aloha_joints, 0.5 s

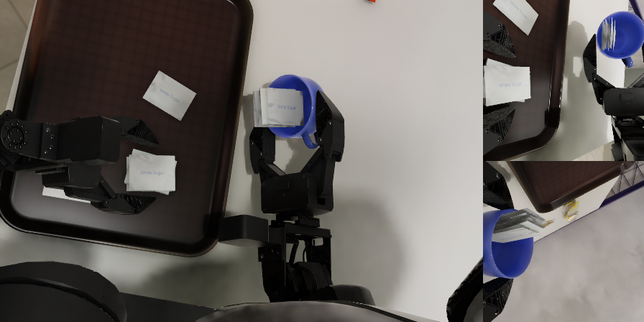R joints 29 -1 26 -102 70 4 -20, 373 -17 109, 97 22 -9, 18 -46 87, 85. L joints 29 35 -5 -106 -4 -3 -55, 236 131 20, 17 -80 -57, -98 -21 0, 70. Camera 88 233 875, 22 -24 -94, 23 -93 29
[0.511, 0.613, -0.090, -1.851, -0.067, -0.056, -0.966, 0.75, 0.513, -0.025, 0.455, -1.773, 1.228, 0.066, -0.343, 0.91]

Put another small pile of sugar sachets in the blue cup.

[0.491, 0.602, -0.109, -1.804, -0.078, -0.087, -0.956, 0.42, 0.513, -0.025, 0.455, -1.773, 1.228, 0.066, -0.343, 0.76]
